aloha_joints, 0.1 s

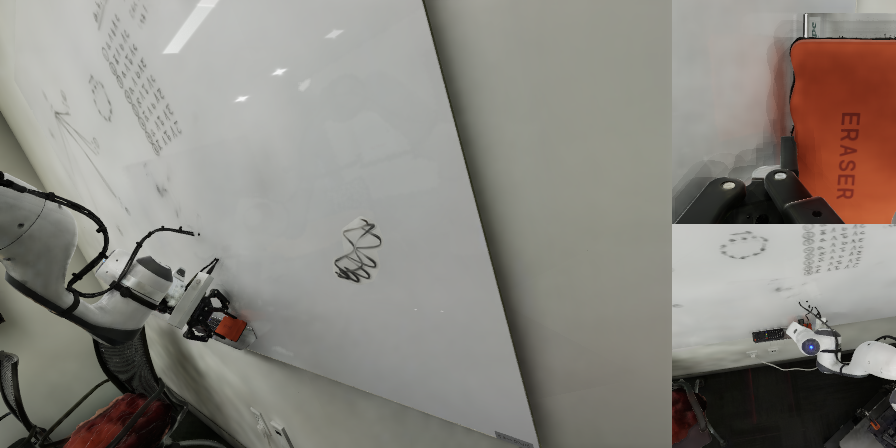R joints 9 35 -2 -105 -47 155 -9, 723 65 247, 41 -28 -87, -72 49 -50, 54. Camera -10 -501 614, 95 22 -23, 13 -93 -34
[0.159, 0.605, -0.032, -1.826, -0.825, 2.700, -0.152, 0.61]

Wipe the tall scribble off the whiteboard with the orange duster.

[0.147, 0.638, -0.001, -1.783, -0.783, 2.674, -0.199, 0.40]
